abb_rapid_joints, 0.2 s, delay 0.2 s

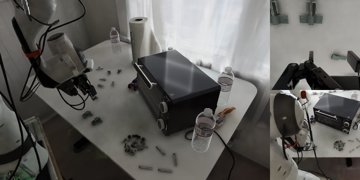R joints 2 8 19 -159 -71 177 72, 313 211 64, 17 7 -98, -33 94 1, 67. Camera 190 -541 647, 35 70 -62, 86 -51 -9
MoveAbsJ [2.1,7.9,18.9,-159.5,-70.9,176.8,72.3], vmax, fine, tool0;
g_MoveTo 66.6;

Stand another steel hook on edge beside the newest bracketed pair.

MoveAbsJ [9.2,15.2,18.3,-145.1,-112.8,172.2,118.0], vmax, fine, tool0;
g_MoveTo 66.1;
